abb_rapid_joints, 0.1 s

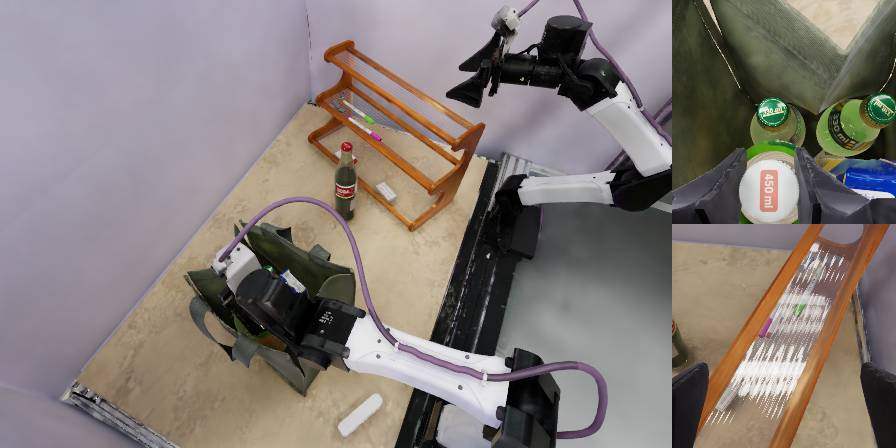R joints -13 40 68 -37 -11 -8, 244 -328 398, 99 -2 -17, 0 -99 11, 90. L joints 2 84 71 -18 12 7, 438 283 247, 84 -19 -51, -22 -98 0, 28. Camera 177 438 874, 25 -50 -83, -90 -44 0
T_ROB_R: MoveAbsJ [-12.7,40.0,67.7,-36.9,-11.4,-8.1], vmax, fine, tool0;
T_ROB_R: g_MoveTo 90.4;
T_ROB_L: MoveAbsJ [2.0,84.2,71.4,-17.7,12.2,7.2], vmax, fine, tool0;
T_ROB_L: g_MoveTo 28.1;

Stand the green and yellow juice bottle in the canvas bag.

T_ROB_L: MoveAbsJ [2.5,85.7,68.9,-14.9,14.3,8.4], vmax, fine, tool0;
T_ROB_L: g_MoveTo 0.0;
